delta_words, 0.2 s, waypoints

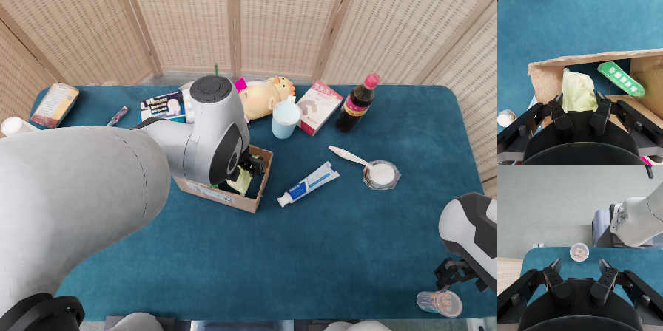R 463 698 -12, 0 88 -47, -100 -1 -2, 79. L -18 737 272, 12 99 -6, -92 14 38, 67. Camera 858, 1 93 36, 100 -1 0

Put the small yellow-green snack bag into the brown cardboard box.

R right 0 tipaway 0 open 1 L right 1 down 32 away 1 tipaway 0
